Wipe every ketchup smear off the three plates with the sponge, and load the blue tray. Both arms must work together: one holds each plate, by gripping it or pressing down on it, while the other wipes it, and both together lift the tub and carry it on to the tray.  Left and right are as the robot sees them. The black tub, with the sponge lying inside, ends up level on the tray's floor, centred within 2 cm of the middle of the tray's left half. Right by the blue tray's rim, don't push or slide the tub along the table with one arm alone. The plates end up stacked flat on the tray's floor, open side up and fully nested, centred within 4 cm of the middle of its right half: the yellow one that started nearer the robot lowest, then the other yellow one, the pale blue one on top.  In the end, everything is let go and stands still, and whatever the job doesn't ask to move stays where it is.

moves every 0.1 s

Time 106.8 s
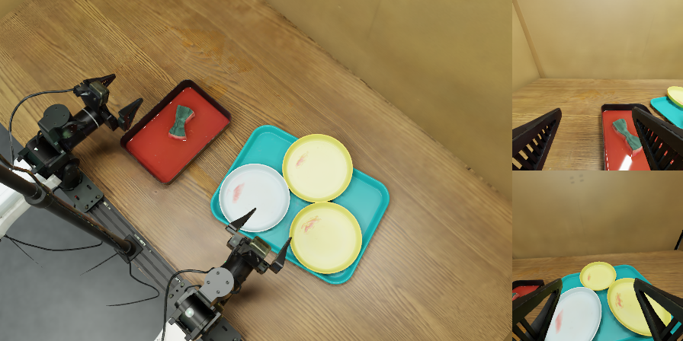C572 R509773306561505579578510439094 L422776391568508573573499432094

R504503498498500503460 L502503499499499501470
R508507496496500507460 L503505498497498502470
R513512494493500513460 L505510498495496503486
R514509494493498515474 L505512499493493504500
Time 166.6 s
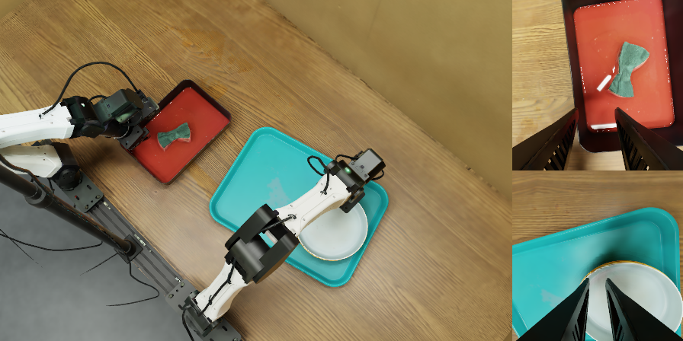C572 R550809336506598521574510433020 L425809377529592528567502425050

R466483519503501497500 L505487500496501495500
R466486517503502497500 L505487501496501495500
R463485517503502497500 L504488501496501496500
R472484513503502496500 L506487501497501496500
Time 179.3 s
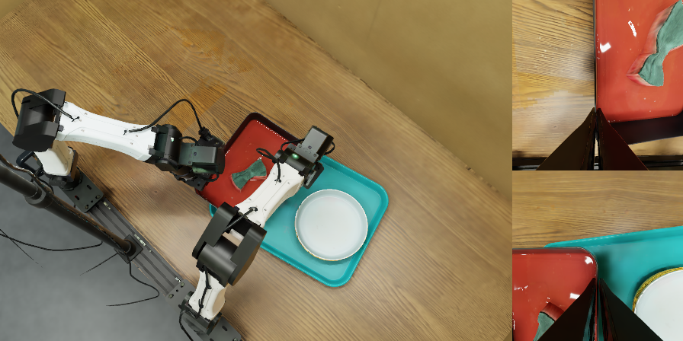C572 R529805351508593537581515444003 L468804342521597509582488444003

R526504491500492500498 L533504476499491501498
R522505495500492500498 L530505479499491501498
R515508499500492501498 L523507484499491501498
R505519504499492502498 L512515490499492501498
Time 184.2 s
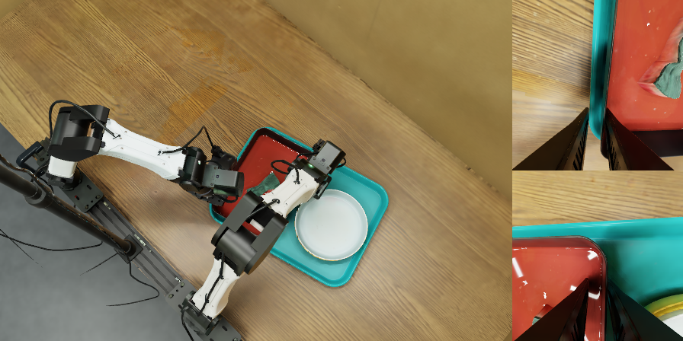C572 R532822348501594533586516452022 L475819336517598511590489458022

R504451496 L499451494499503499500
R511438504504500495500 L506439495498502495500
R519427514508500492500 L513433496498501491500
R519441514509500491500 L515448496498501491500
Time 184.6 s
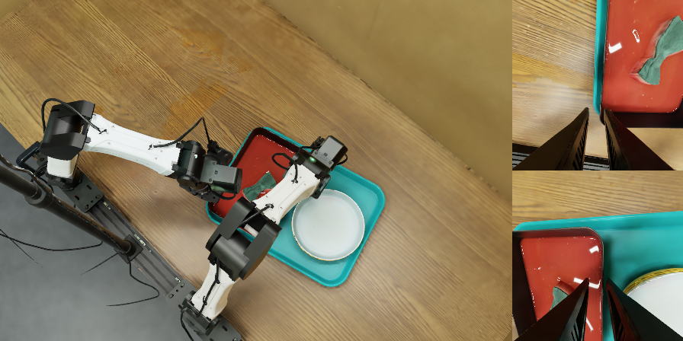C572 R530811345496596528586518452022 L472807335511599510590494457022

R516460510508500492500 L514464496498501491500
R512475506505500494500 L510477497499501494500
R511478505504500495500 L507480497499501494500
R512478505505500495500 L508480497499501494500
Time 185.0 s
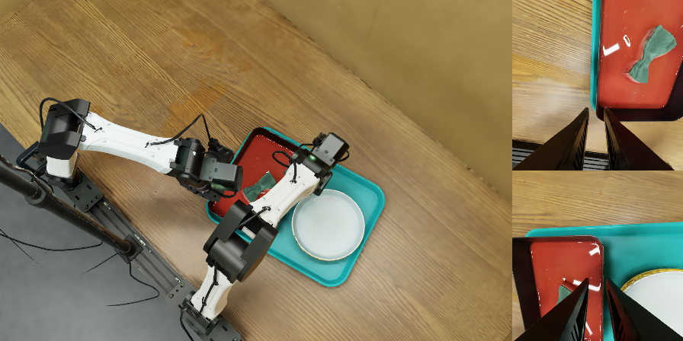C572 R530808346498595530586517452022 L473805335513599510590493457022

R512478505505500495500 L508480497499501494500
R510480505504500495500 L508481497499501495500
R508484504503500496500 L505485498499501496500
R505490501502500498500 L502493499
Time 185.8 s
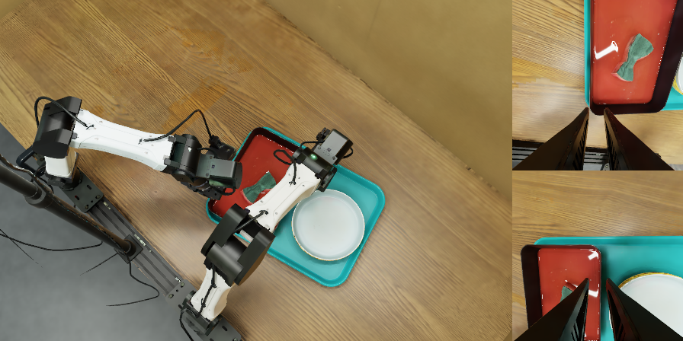C572 R533803348501594534587516453022 L475799334518598508589487456022

hold
hold
hold
hold
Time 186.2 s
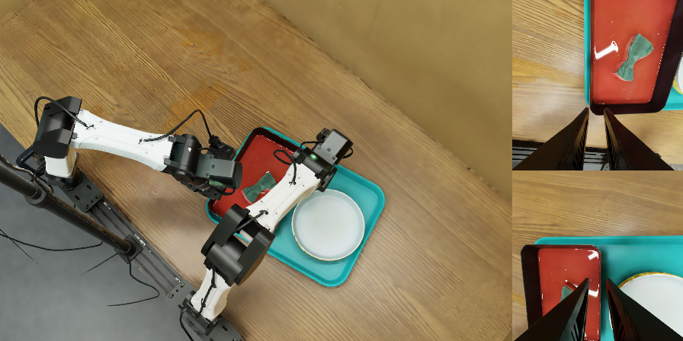C572 R533803348501594534587516453022 L475799334518598508589487456022

hold
hold
hold
hold
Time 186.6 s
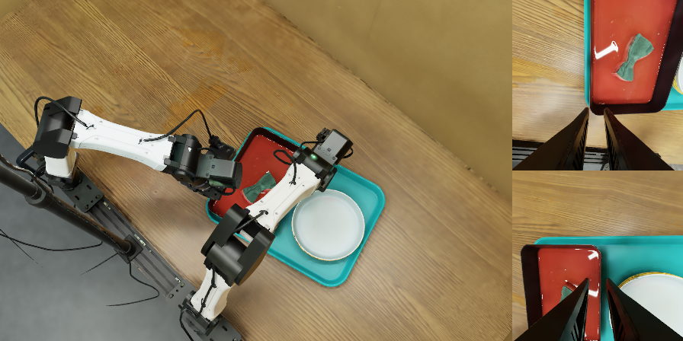C572 R533803348501594534587516453022 L475799334518598508589487456022

hold
hold
hold
hold
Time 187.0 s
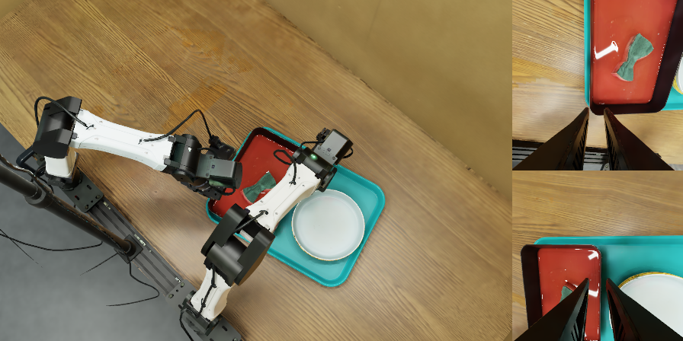C572 R533803348501594534587516453022 L475799334518598508589487456022

done
